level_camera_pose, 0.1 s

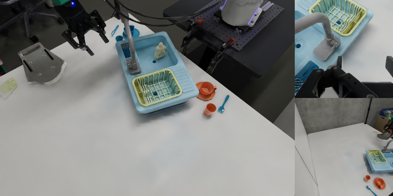R -165 418 415, 51 78 -37, -56 -2 -83, 73. Camera 657, 1 89 46, 100 -1 0
R459604354551578463444498417073

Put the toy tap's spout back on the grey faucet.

R457604353550579464441500419088
